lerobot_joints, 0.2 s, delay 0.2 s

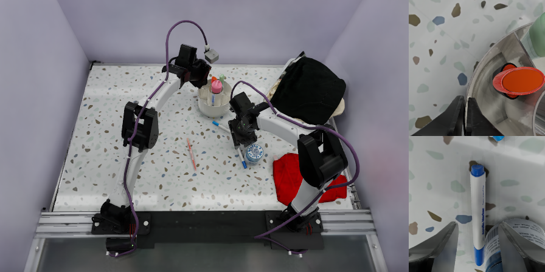R joints 30 103 70 -43 1 15, 293 -131 46, 21 10 -97, 26 -97 -4, 35. L joints -23 145 133 -29 21 18, 574 6 96, 51 -61 -61, -77 -64 0, 4. Camera -149 42 945, 47 -3 -88, -1 -100 3
{"right_j1.pos": 29.8, "right_j2.pos": 103.1, "right_j3.pos": 69.8, "right_j4.pos": -43.1, "right_j5.pos": 1.2, "right_j6.pos": 14.8, "right_grip.pos": 41, "left_j1.pos": -22.9, "left_j2.pos": 145.4, "left_j3.pos": 133.3, "left_j4.pos": -29.1, "left_j5.pos": 20.8, "left_j6.pos": 17.6, "left_grip.pos": 4}

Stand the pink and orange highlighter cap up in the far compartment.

{"right_j1.pos": 30.3, "right_j2.pos": 103.4, "right_j3.pos": 70.9, "right_j4.pos": -42.3, "right_j5.pos": 2.5, "right_j6.pos": 14.4, "right_grip.pos": 41, "left_j1.pos": -22.7, "left_j2.pos": 145.7, "left_j3.pos": 133.7, "left_j4.pos": -29.5, "left_j5.pos": 20.8, "left_j6.pos": 17.7, "left_grip.pos": 0}
